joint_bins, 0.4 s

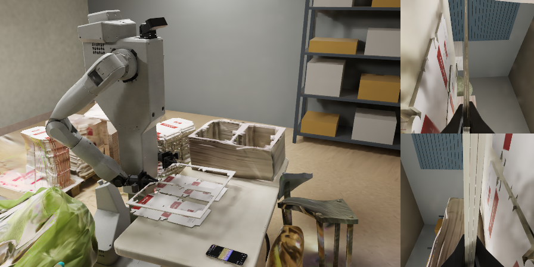R joints 48 -14 21 90 -98 15 54, 170 -124 66, 99 14 5, 5 0 -100, 6. L joints -48 18 -16 -91 87 1 52, 171 132 67, 90 -44 4, -5 0 100, 6. Camera 1015 -1711 997, -33 88 -34, 94 35 0

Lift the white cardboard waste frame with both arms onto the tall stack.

143 115 129 178 132 140 112 0 113 142 131 78 132 119 112 0
